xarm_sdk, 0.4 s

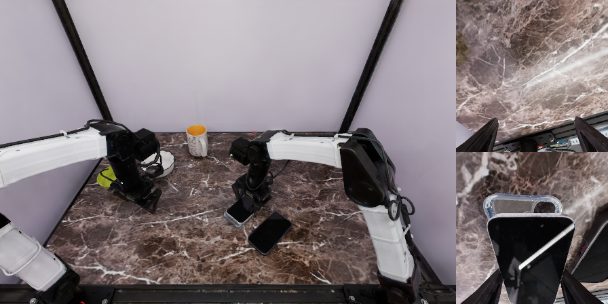R 272 -65 47, -9 16 -98, -70 -71 -5, 72. L 223 264 116, -1 1 -100, -44 -90 -1, 94. Camera -175 -1 654, 76 0 -65, 0 -100 0
right.set_servo_cartesian([272.0, -65.3, 47.2, -177.1, 10.1, -44.0])
right.set_gripper_position(649)
left.set_servo_cartesian([223.1, 263.7, 115.6, -179.7, 0.6, -25.9])
left.set_gripper_position(848)

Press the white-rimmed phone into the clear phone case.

right.set_servo_cartesian([271.2, -47.1, 56.6, -176.5, 11.8, -44.9])
right.set_gripper_position(514)
left.set_servo_cartesian([222.6, 263.8, 115.2, -179.7, 0.7, -25.9])
left.set_gripper_position(850)
